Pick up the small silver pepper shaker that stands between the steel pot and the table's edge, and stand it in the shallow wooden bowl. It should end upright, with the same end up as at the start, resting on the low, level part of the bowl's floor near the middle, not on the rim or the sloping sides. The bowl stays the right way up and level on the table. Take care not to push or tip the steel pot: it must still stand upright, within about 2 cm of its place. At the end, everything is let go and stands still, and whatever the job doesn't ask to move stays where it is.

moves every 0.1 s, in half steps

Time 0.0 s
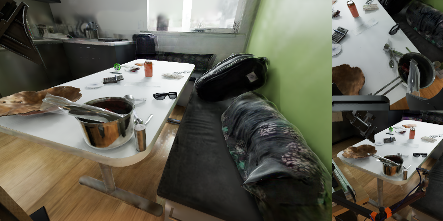C530 R415519345548568556575501434073

R504500501500502500500
R516498503499508504500
R536496504498516508500
R558500509496528513500
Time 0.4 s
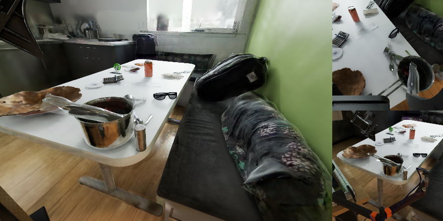C530 R418515347550565557573503432073

R580522503491540522500
R593544494485550531500
R601558484483558537500
R609566476482564539500
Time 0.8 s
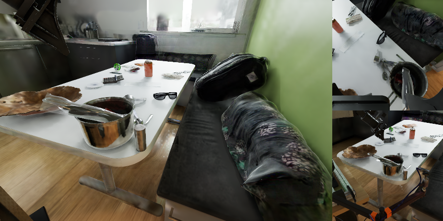C530 R436514350557568546556508418073

R614576467484568539500
R617590457484572539500
R613602448484572539500
R608614438484572539500
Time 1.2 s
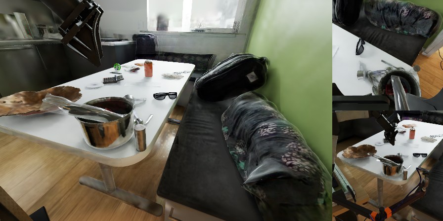C530 R458520348560576525524513404073

R600620431485572537500
R587624426483568535500
R571624423484564533500
R554620424485556531500
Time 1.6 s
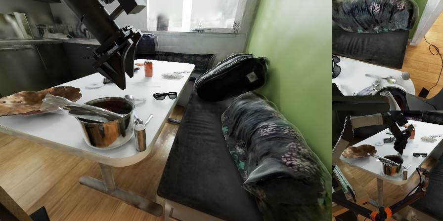C530 R477533340558581505492513401073

R536610427485548529500
R521596437486540525500
R504580451487528523500
R489564466489518522500
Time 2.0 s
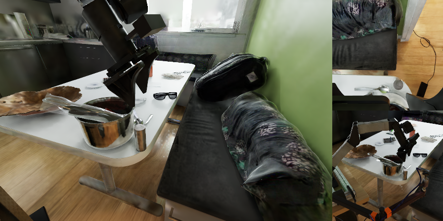C530 R484540333554584495474511404073

R482554476490510520500
R481550480490508518500
R481550480489506517500
R483550480489506517500
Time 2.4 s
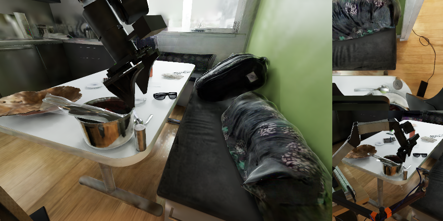C530 R483541333553584494472510405073

R481552480489506517500
R484548483491504516500
R487536488492502512500
R490520491496502507500
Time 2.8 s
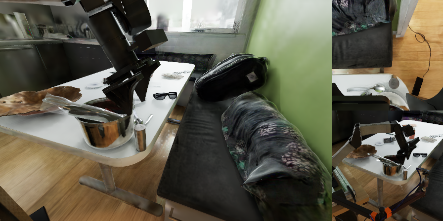C530 R482546331548587489470505405073

R495510494
hold
hold
hold
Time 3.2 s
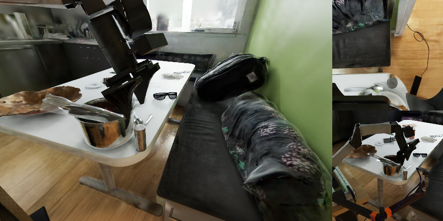C530 R481547330546588488469503405073

hold
R501494502
R503494503
R503492503
R503492503
R503492503
R503492503
R505490504
R505490504
R509512497499500502493
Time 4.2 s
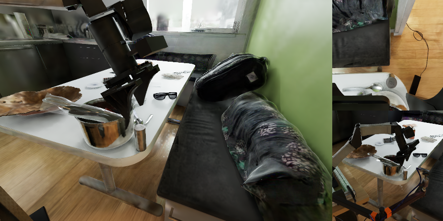C530 R481548330545588488469503405071

R515532490498500508493
R521552485499502510500
R515570484498502514500
R500574485495500517500
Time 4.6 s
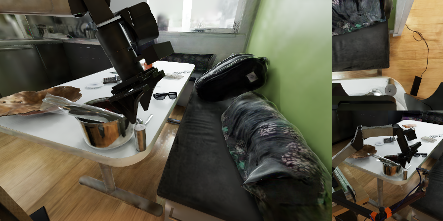C530 R485552328545588486466502406065

R497566495497496516500
R498560501498496514500
R499556504499494512500
R499554502499494510500
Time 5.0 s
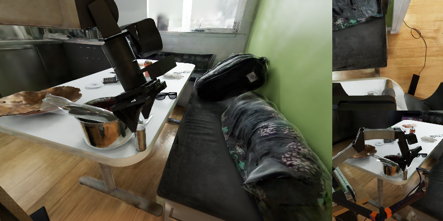C530 R484557327541590484466499406065

R501548502500494508500
R503542503502494507500
R505540506502494507500
R505544506502494507500
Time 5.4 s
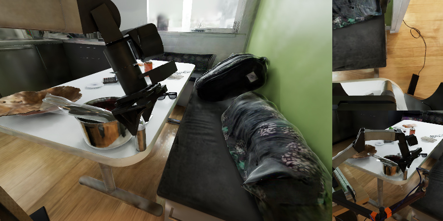C530 R485559326541590484466499406065

R503548505502494507500
R502546507502494507500
R500542506502494507500
R502532509503494505500
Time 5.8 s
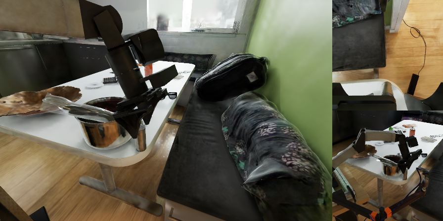C530 R485561326540590484465499406065

R502532509503494505500
R500530508502494507500
R500528508502494507500
R498526506500494506500
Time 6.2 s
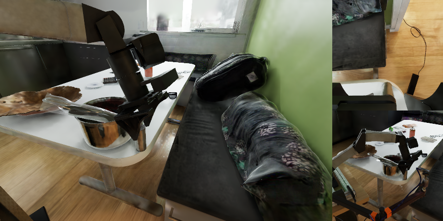C530 R485564326539591484466498406065

R500516506
R503500505
R505488506
R507488504
